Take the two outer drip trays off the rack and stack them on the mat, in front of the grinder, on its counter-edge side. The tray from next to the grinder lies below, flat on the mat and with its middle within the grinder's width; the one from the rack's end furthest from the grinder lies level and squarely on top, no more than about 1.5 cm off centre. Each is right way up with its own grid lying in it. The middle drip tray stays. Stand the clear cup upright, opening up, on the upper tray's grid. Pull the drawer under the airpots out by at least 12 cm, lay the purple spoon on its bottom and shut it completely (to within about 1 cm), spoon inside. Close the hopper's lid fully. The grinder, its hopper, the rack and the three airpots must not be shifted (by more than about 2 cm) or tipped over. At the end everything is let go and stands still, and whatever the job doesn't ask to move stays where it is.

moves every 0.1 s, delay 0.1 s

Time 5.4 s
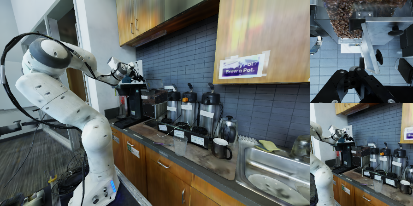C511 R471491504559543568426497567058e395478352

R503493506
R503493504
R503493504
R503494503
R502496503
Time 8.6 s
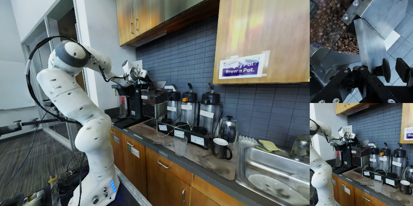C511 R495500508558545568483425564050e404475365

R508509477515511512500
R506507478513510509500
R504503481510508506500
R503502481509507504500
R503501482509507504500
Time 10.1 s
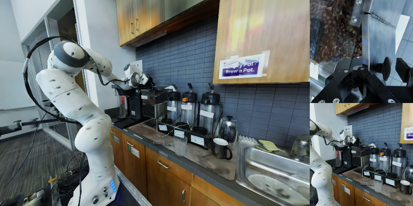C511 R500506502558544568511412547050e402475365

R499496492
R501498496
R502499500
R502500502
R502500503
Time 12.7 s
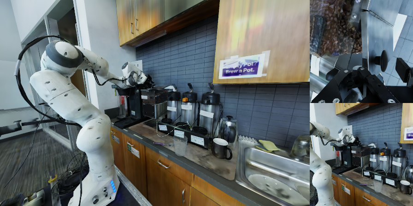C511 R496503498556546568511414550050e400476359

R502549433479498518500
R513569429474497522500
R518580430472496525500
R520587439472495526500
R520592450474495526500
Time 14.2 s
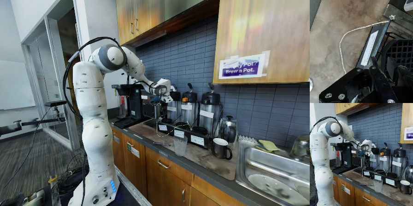C511 R518577469493597522534482592023e445472373

R517519517494499500500
R514516517495500500500
R507512511495501499500
R502508504495502499500
R498505497495502499500
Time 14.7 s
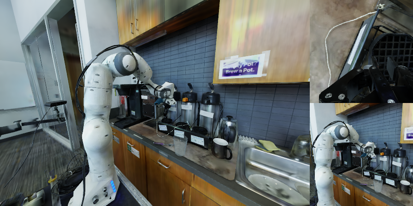C511 R525583477491597521532483593023e455476380

R497503494495502499500
R496502492495502498500
R496502491495502499500
R496502493495502499500
R496501494497502499500
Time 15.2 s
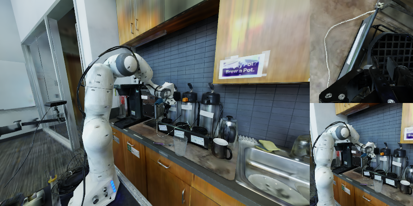C511 R525584477492598519533485593023e456477381

R498500495
R499499496
R500499496
R500499496
R499499496
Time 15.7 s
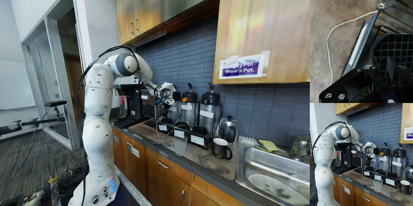C511 R524584476492598517534486593023e456477381

R499499497
R498499497
R498500497
R498500498
hold
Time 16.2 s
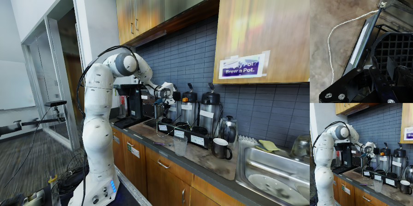C511 R524584475493598517534487593023e456477380

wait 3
R501501502
R501501502
R501501502
R501501502
R503506501498500501500
R504512499495501502500
R504517499495501502500
R503522501495501503500
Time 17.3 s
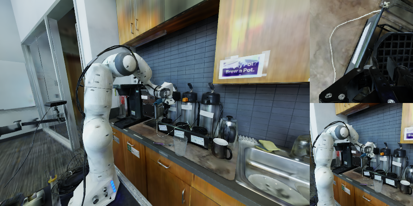C511 R524585474493599515534488593023e455476380

R503523503497500503500
R504522504498500502500
R505516505
R505510506
R505506506
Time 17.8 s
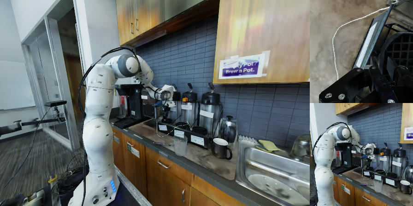C511 R524590473492599513534491593023e458478382

R504505505
R504505505
R504505505
R504505505
R504505505
R503504504
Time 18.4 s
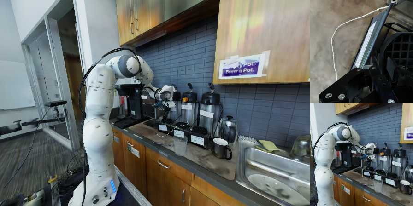C511 R524591474492599513534491593023e458478383

R502504503
R500504501
R499504500
R499504500
R499504499
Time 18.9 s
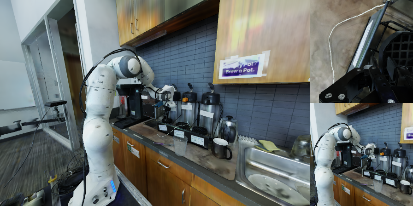C511 R525591475492599513534491593023e459479383

R500503501499500501489
R500502502499500501489
R500502501499500501478
R499502499499500501487
R498502498499500501489
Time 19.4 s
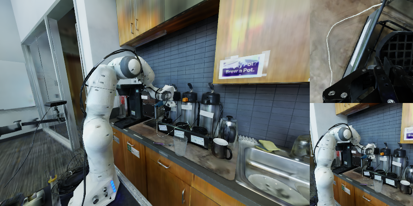C511 R526591476492599513535490593002e460479384

R498503498
R498503498
R498503498
R498503498
R498503498
R498503498
R498503498
R497486497
R496470496
R488462486
R481456477500501500499
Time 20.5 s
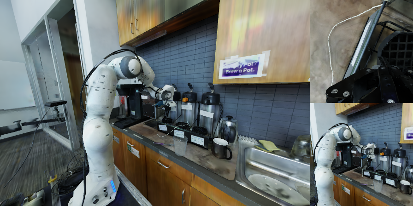C511 R525589476491599512535492594001e458478382

R464459457500503500499
R448464440501505500499
R429473431502509500499
R416479429502512500499
R406486442503515499499
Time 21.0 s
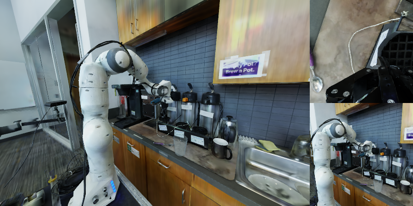C511 R512580462490599509540495592001e444473373

R401492457504517498499
R404501489504518497499
R411508513504518497499
R422515533504517497499
R431519545504516499499
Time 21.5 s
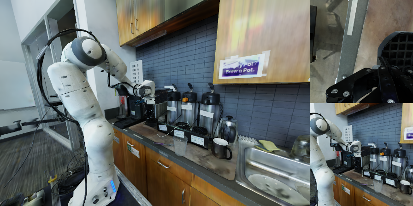C511 R482581458494599510555495583001e424470361

R447528543504513500499
R459537539504511501499
R476548530504507502499
R488556522503505502499
R498551513501503501499
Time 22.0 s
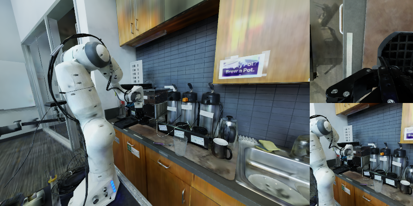C511 R462594474497599514566492575001e427471369

R503542507
R504525503
R506509501
R506498501
R506493500
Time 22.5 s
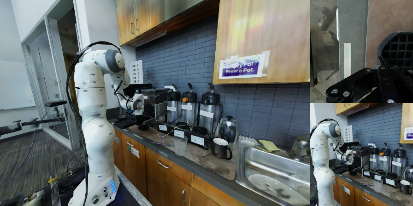C511 R461607476494599513567494574001e437472378

R506492500
R506493499
R506493498
R505494497
R504495497
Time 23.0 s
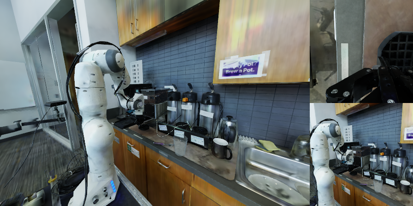C511 R462606477495599514567493574001e437472378

R502496496
R500498496
R499500495
R499502495
R499502495
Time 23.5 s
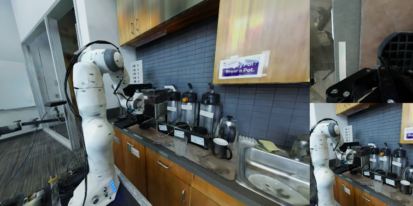C511 R463604477497599515567491574001e436472377

R499502497
hold
hold
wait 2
R501506504501499499499
R502512508502499497499
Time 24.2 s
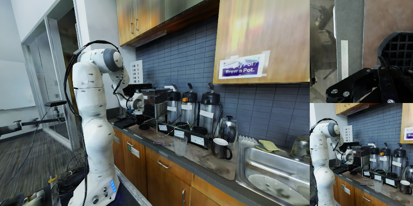C511 R462605476497599514567492574001e436472377

R501517509502499497499
R499523509
R497527509
R496528509501499503499
R496523507501499503499
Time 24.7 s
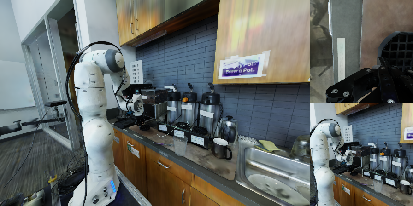C511 R463609476502599515566487574001e437472378

R497518505501500503499
R498513504501500503499
R498510503
R498509503
R498508504
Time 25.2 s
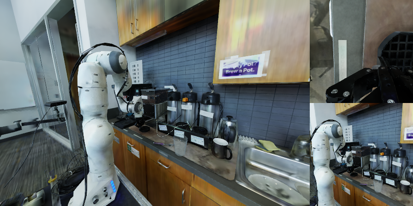C511 R463611475501599515566488574001e440473380

R499508504501500502517
R499507505502500502517
R499507505502500502516
R499507504
R498508503
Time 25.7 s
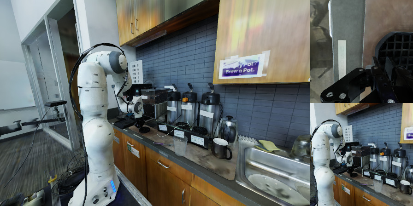C511 R463611476501599516566487574018e440473380

R498507503
R497505503
R497503503
R498500503
R498499502
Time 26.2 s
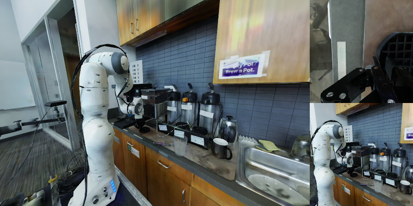C511 R463613476500599516566488574018e442474381

R499499502
R499499502
R499499502
hold
hold
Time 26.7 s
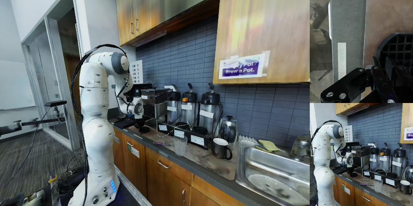C511 R462613476500599517566488574018e442474381

hold
hold
hold
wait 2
R501482498
R500465498
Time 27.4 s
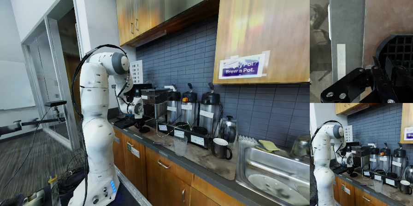C511 R462613477498599516566489574018e440473380

R509447488498498499500
R518434478497496497500
R536435458495493495500
R552442443493491494500
R563452433492490494500
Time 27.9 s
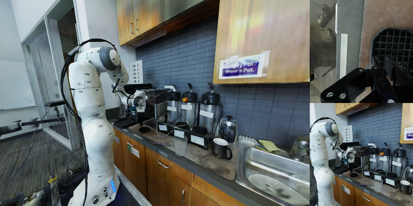C511 R469596471495599511560494580018e432471372

R567459431492490495500
R569467432493490495500
R571470433493489495500
R574474433493488494500
R576477433494487494500
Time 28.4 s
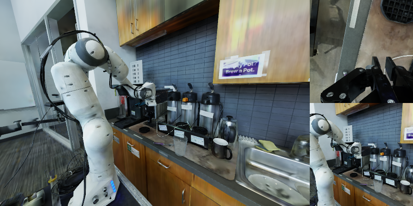C511 R493583449495600504548498588018e426470363

R577480434495487495500
R577482434496487495500
R578484437496487495500
R580487440497488496500
R583492447498488496500
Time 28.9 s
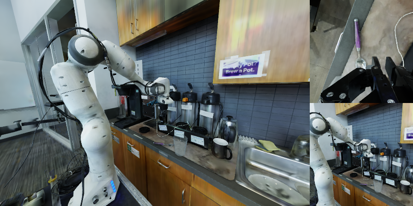C511 R517577430498600504533497594018e429470361

R588497452499488497500
R593502460500489497500
R597506466501490497500
R599510475503491497500
R599512483506492497500
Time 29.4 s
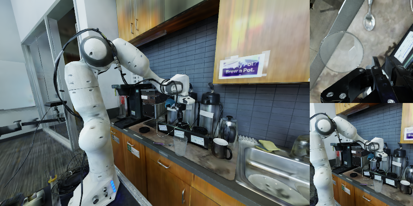C511 R550575413500600509517491598018e445471364

R589512491507494497505
R580512495507495497505
R566511501505497498505
R555510507504498498500
R545511514
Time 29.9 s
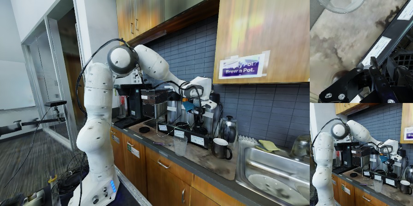C511 R576580411501598518509482598023e466478369

R538512519
R531512520
R527511520
R519507514
R513502507
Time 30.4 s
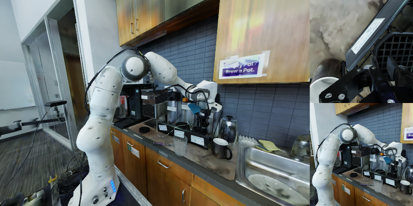C511 R587585418501598519506481598023e475484373

R508499502
R505496499
R503496499
R503497498500503500500
R502498498
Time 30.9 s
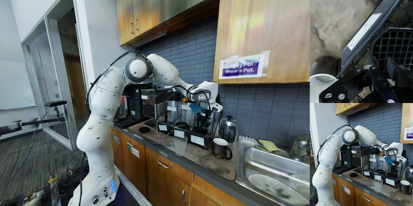C511 R588585419501598519507481598023e478486373

R501499498
R501500498
R501500498
hold
hold
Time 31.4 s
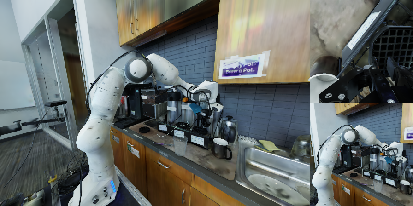C511 R588584419501598519509481598023e478486373

hold
hold
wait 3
R498506498491501497500
R496511497483502495500
R495516499483502495500
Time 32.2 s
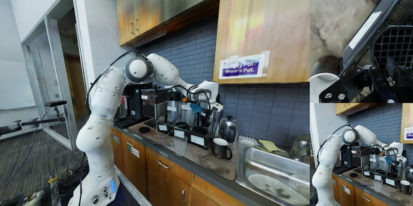C511 R588585417502599513510487599023e478486374

R495519503488502495500
R498520500493501496500
R500521494496500496500
R501515492497500497500
R500509493498500497500
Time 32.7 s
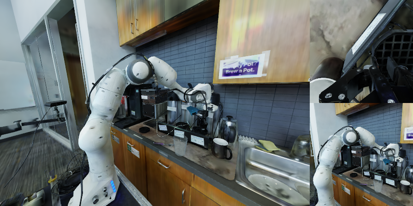C511 R587590420504600504511495599023e478487377

R500500500500500500500
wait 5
R500499497499500499500
R500498494498500498500
R500498493498500497500
R500499492498500497500
R500501493498499497500
R500503493
R499506494
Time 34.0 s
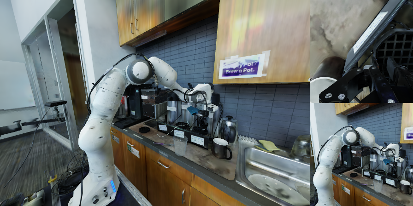C511 R588590419505600503511496599023e478487377

R499507495
R499507495
R500507495
R500506495
R500505495
R500505495
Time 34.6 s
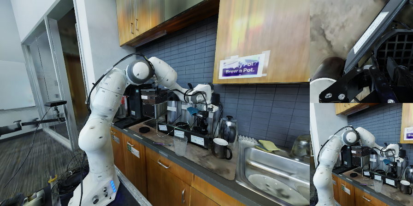C511 R588591419505600503511496599023e478487377

R500504495
R499504496
R497503496
R496503496
R495503496
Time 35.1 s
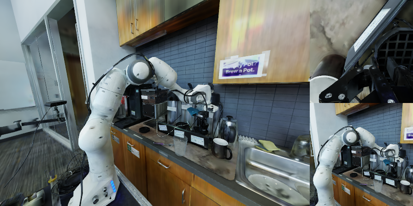C511 R589591419507600503510496599023e478487377

R495503497
R495503497
R495503497
R495503497
R497502495499501501489
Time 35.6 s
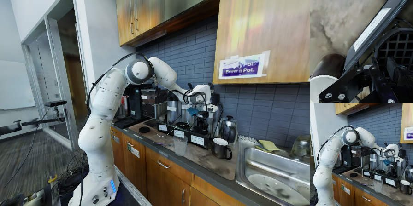C511 R589591419508600503510496599023e478487377

R499501494499501501489
R499501494499501501478
R498501496499500502487
R497501498500500502489
R497501500
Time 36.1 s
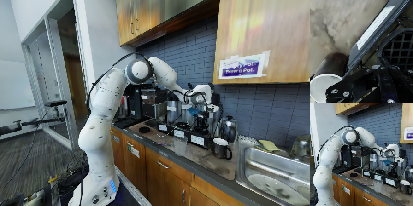C511 R589591417508600503511497599001e478487376

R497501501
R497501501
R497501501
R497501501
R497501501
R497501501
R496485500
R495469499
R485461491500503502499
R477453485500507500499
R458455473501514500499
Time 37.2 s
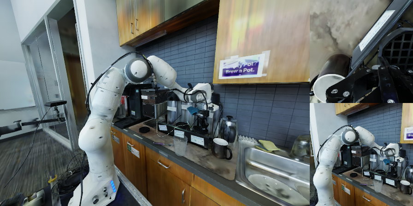C511 R588588416507600502512497599001e475485375

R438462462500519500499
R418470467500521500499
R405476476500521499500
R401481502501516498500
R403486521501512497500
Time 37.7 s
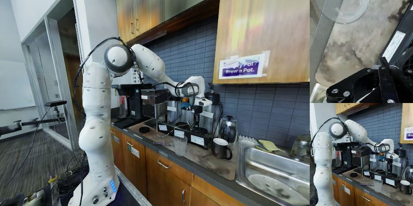C511 R563578405505600499537499593000e455474367

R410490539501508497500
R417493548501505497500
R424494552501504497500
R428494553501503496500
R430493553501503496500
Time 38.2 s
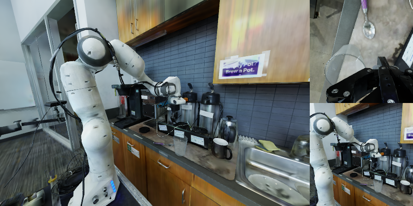C511 R531578422504600499544499590000e436470361

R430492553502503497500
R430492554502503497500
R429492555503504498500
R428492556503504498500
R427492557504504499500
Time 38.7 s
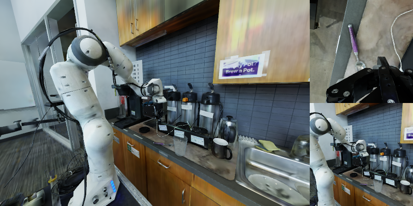C511 R505579442507600496546500589000e427470360

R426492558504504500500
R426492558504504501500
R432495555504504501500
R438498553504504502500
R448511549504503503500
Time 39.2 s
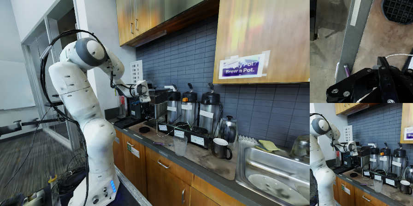C511 R478581459511599496549498587000e424470363

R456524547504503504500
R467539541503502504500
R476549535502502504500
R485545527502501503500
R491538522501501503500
